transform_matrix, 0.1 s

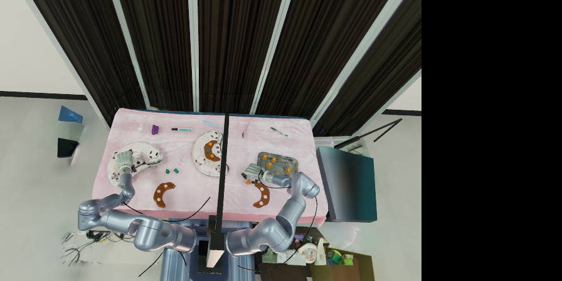R 385 -219 42, -32 20 -93, 53 85 0, 33, tips -21 93 121, -36 123 139, -40 79 98, -50 82 79, -68 78 74. L 423 459 134, 23 -15 -96, 93 33 17, 96, tips -8 65 137, 4 153 140, 15 78 86, 28 81 72, 46 79 68. Camera -146 24 1382, 51 0 -86, 4 -100 3
right matrix: -0.787 0.526 -0.322 0.385 0.487 0.850 0.199 -0.219 0.379 0.000 -0.926 0.042; gripper: 0.033; thumb: -0.021 0.093 0.121; index: -0.036 0.123 0.139; middle: -0.040 0.079 0.098; ring: -0.050 0.082 0.079; little: -0.068 0.078 0.074
left matrix: -0.294 0.928 0.227 0.423 0.931 0.332 -0.153 0.459 -0.218 0.166 -0.962 0.134; gripper: 0.096; thumb: -0.008 0.065 0.137; index: 0.004 0.153 0.140; middle: 0.015 0.078 0.086; ring: 0.028 0.081 0.072; little: 0.046 0.079 0.068

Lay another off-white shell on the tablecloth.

right matrix: -0.787 0.526 -0.322 0.386 0.487 0.850 0.200 -0.219 0.379 0.001 -0.926 0.042; gripper: 0.038; thumb: -0.021 0.093 0.120
left matrix: -0.295 0.928 0.226 0.422 0.930 0.334 -0.155 0.459 -0.219 0.164 -0.962 0.132; gripper: 0.094
